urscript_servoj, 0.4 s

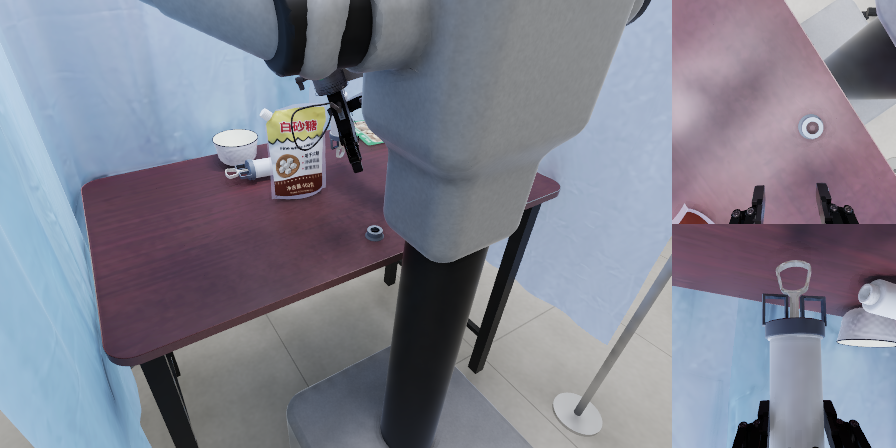R joints 104 35 -138 -128 -80 19 63, 449 -74 161, 86 24 -45, -31 95 -10, 43. L joints -110 36 115 -127 -51 38 -46, 215 28 146, -20 -25 -95, -85 52 5, 43. Camera -365 418 483, 71 -42 -57, -51 -86 1
servoj([1.8079, 0.6147, -2.4028, -2.2271, -1.4033, 0.3323, 1.1079]) # right
rq_move(99) # right
servoj([-1.9282, 0.6328, 2.0134, -2.2157, -0.8948, 0.6700, -0.8084]) # left
rq_move(98) # left

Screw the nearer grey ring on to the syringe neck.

rq_move(147) # right
servoj([-1.7911, 0.4948, 1.9786, -2.3107, -1.0200, 0.9753, -0.5049]) # left
rq_move(95) # left
